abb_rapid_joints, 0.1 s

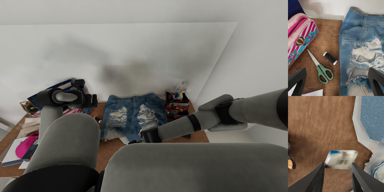R joints -42 13 -101 -104 -3 74 -25, 280 33 44, 13 -3 -99, 93 35 11, 37. L joints 17 31 41 -140 64 90 20, 433 375 236, 58 8 -81, 13 -99 -1, 89. Torso joints 704. Base. Camera 62 60 674, 69 0 -72, 0 -100 -1
T_ROB_R: MoveAbsJ [-41.5,13.1,-101.2,-104.1,-2.9,74.5,-25.2], vmax, fine, tool0;
T_ROB_R: g_MoveTo 37.3;
T_ROB_L: MoveAbsJ [16.9,31.4,40.9,-139.7,64.1,89.5,19.5], vmax, fine, tool0;
T_ROB_L: g_MoveTo 88.9;
Set_torso [704.2];
Set_base [0.0,0.0,0.0];

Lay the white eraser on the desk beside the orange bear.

T_ROB_R: MoveAbsJ [-40.0,12.2,-101.4,-102.4,-3.4,74.1,-24.7], vmax, fine, tool0;
T_ROB_R: g_MoveTo 0.0;
Set_base [-0.2,0.0,0.0];
